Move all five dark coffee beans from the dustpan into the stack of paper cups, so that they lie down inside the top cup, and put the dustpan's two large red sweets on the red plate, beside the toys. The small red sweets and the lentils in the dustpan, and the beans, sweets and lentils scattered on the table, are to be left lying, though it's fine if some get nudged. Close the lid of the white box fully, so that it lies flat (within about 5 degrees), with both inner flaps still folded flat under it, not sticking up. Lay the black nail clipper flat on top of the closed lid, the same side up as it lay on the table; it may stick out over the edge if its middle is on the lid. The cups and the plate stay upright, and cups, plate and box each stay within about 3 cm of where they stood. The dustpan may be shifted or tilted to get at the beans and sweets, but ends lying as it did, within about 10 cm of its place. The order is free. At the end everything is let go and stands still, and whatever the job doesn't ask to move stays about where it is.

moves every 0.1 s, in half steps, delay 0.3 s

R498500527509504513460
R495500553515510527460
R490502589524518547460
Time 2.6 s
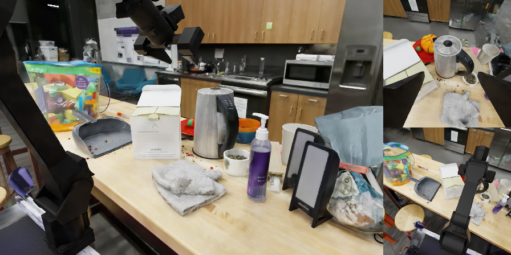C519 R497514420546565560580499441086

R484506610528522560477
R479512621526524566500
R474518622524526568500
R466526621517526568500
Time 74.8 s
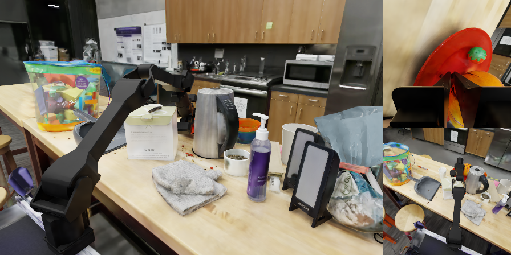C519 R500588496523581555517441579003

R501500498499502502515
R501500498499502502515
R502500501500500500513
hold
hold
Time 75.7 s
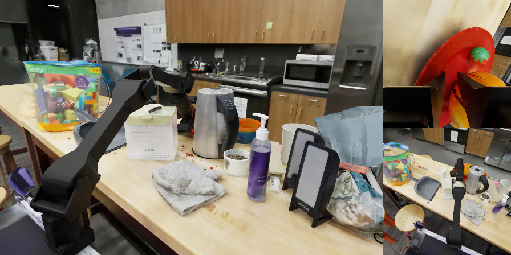C519 R500587496523581555518441579018

R488412497507498496500
R486390498512496493500
R484376499519496491500
R480368503524494488500
R466370496524492488500
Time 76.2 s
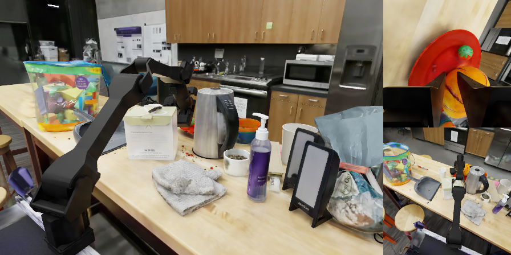C519 R498575496524578558516438577018

R451372490520488487500
R413410478505480489500
R385440472492474491500
R368480461477468493500
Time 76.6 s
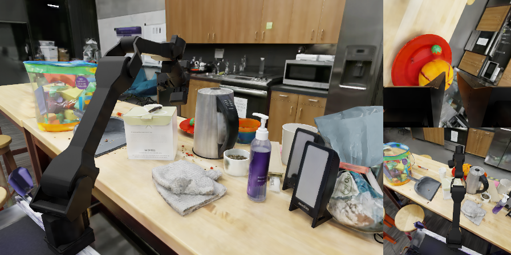C519 R493548497526566570507426567018

R366498454471466491500
R373504443469466491500
R375508438469464491500
R381508425469464491500
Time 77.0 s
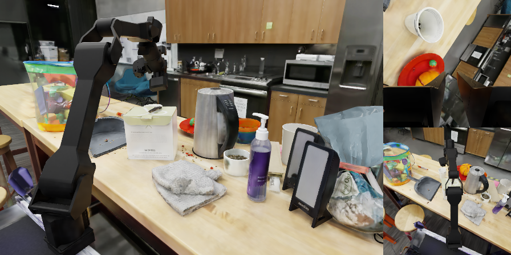C519 R470538490516570570490431571018

R387506418469462491500
R391504409468462488500
R398502403468460488500
R406522401466460488500
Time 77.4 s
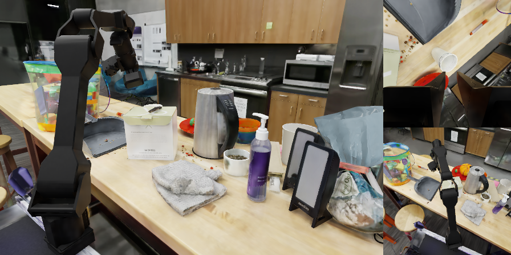C519 R445538476505583556467448579018

R414546403464460487500
R438588429466468488500
R457616454469476491500
R479636471475488493500
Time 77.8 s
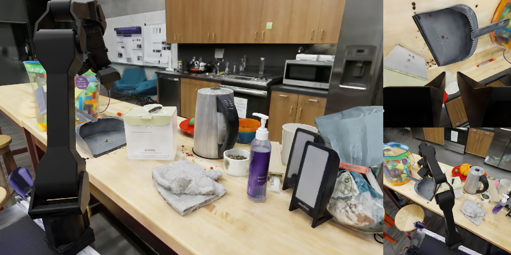C519 R426541457499593537442470575018

R488640478481492494500
R496634478485496495500
R501624475487496496500
R501594484490498497500
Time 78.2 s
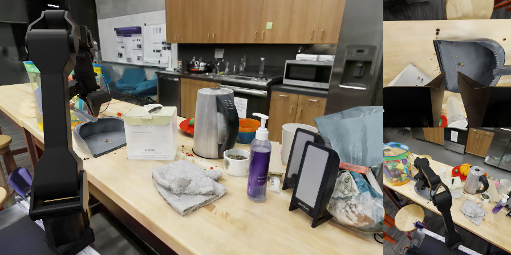C519 R418563447501598517430488570018

R500570492
R499532498
R501512498
hold
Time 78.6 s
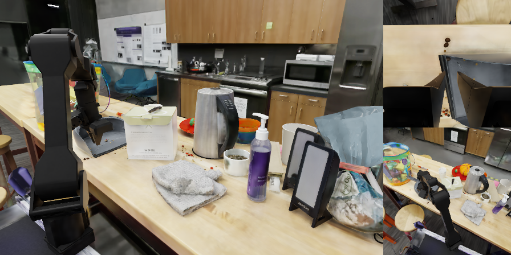C519 R418586443503600510428495569018

hold
hold
R497510497493502504500
R498518493485504508500
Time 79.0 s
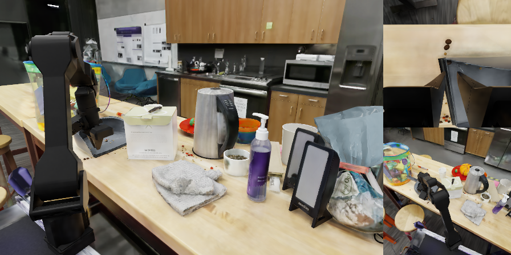C519 R418588443503600509428495569018

R494520492488502505500
R493518494
R495518496
R499516498
R501514498
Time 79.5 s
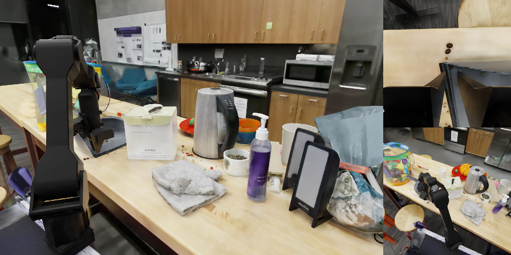C519 R417591441499600503429498571018

R500510500
R501508498500500500489
R501506498500500500489
R501504496
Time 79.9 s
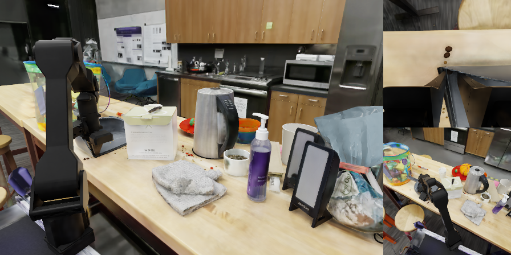C519 R416593441500600503429498570018

R503506497
R504506495
R501504496
R504492499
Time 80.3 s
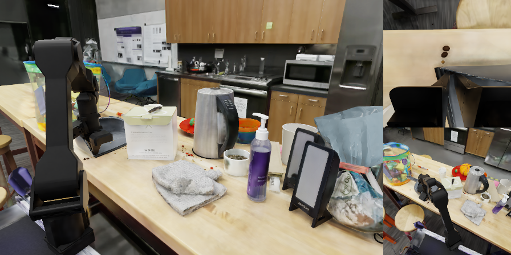C519 R416593442499600505429496570006

R507480504
R511470505498500499494
R508462507500500500494
R505474506502500501495
R501490502502500501495
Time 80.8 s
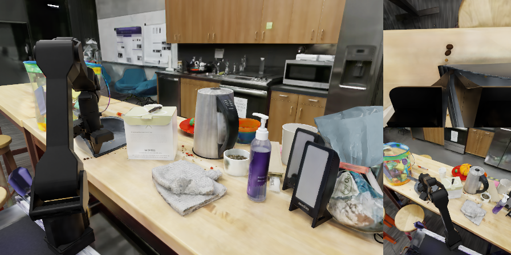C519 R417591441500600502429498571005

R498498501500500500495
hold
R497498503
hold
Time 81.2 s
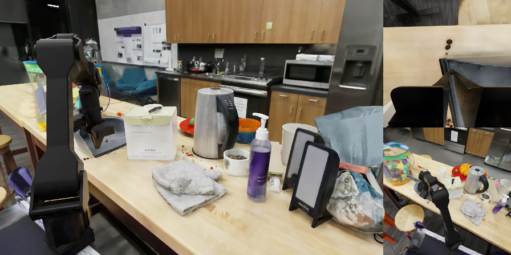C519 R418588442500600503429498571004

hold
hold
hold
R506474508502504501495
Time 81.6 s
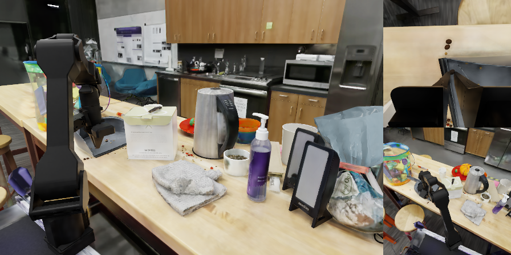C519 R418587443500600503429498571004

R510448515504508501495
R519442541511536505495
R524448559516562509495
R528460573521578513496
R532468576523582515496
R536470575523582519496
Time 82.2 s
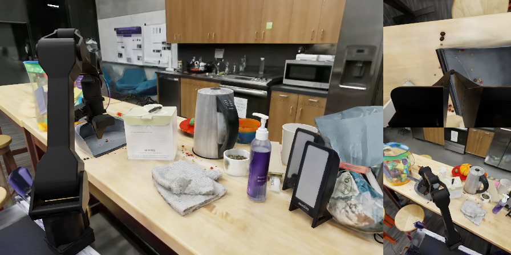C519 R421579448499600508441493581004

R538470574522584523496
R543468573524582526495
R543470571523582528496
R546474568524580530495
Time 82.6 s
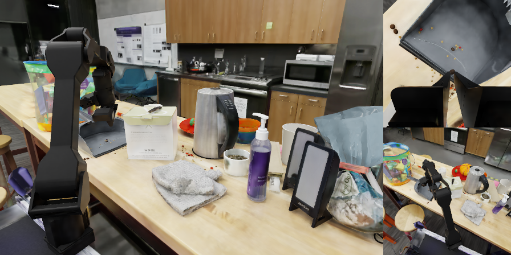C519 R426573464498597525495475597004

R551474567526578533495
R553476566525576537495
R556476565526576539495
R557478561527574543496
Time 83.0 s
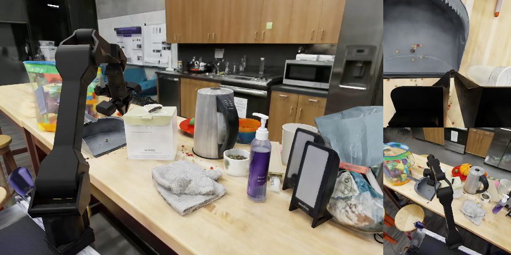C519 R435567478499591542553465578004

R560478558529572544496
R559478555527566543496
R558480551527562543496
R543504550519544533495
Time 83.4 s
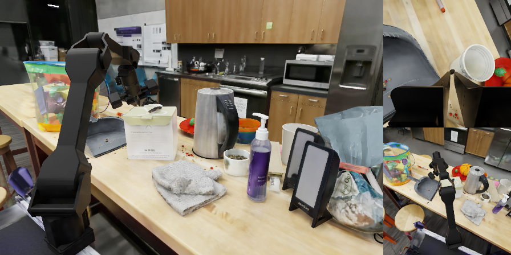C519 R447563492503582557591475532004

R530528555513528520495
R515542546504510507496
R506542535
R503522518
